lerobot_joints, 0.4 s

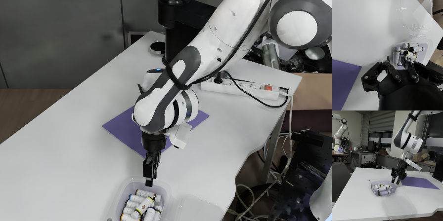R joints 8 30 4 -125 35 147 -38, 512 157 59, -10 33 -94, -28 90 35, 45. Camera 112 762 962, 38 -66 -65, -87 -50 0
{"j1.pos": 7.6, "j2.pos": 29.8, "j3.pos": 4.2, "j4.pos": -124.9, "j5.pos": 35.2, "j6.pos": 146.8, "j7.pos": -38.0, "grip.pos": 51}

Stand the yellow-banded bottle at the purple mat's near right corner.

{"j1.pos": 15.5, "j2.pos": 21.6, "j3.pos": 0.3, "j4.pos": -132.1, "j5.pos": 32.4, "j6.pos": 154.3, "j7.pos": -16.5, "grip.pos": 39}
